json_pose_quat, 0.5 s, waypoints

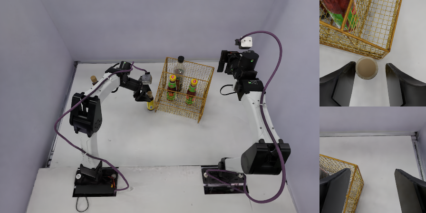R 437 -322 325, 96 -4 -28, -4 -100 1, 68. L 384 49 136, -7 -87 -49, -100 6 4, 44. Camera -168 2 950, 51 -1 -86, -1 -100 0
{"right": {"position": [0.437, -0.322, 0.325], "rotation": [0.014, 0.801, -0.012, 0.599], "gripper": 0.068}, "left": {"position": [0.384, 0.049, 0.136], "rotation": [0.380, 0.600, -0.620, 0.333], "gripper": 0.044}}

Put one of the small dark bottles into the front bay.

{"left": {"position": [0.388, 0.048, 0.130], "rotation": [0.362, 0.609, -0.622, 0.333], "gripper": 0.038}}
